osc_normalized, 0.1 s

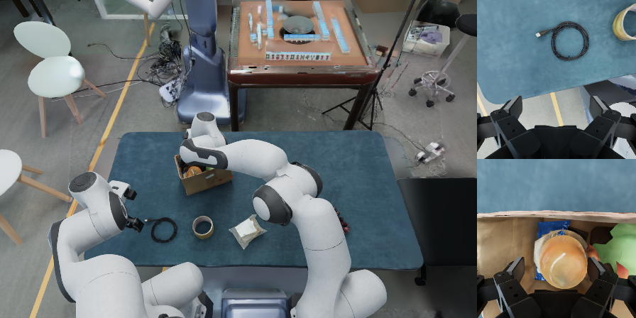R 564 263 105, -12 29 -95, 36 -88 -31, 78. L 229 431 249, 0 1 -100, -22 -97 -1, 85. Camera -101 7 1182, 56 4 -83, 3 -100 -2

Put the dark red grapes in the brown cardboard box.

[0.004, -0.010, 0.124, 0.000, 0.000, 0.000, -0.84, 0.000, 0.000, 0.000, 0.000, 0.000, 0.000, -0.99]
